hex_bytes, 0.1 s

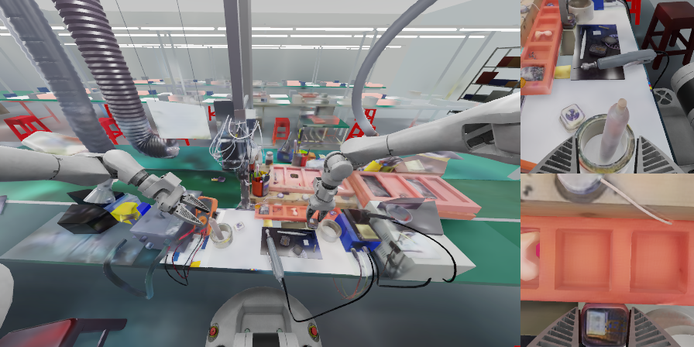R 267 611 434, 0 100 5, 100 0 -3, 44. L -229 498 364, 72 68 -11, -12 -3 -99, 54. Base. Camera 655, 1 61 80, 100 -1 0

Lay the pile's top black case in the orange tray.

7F4802815800800800B7D8008008008008008008A4800800800
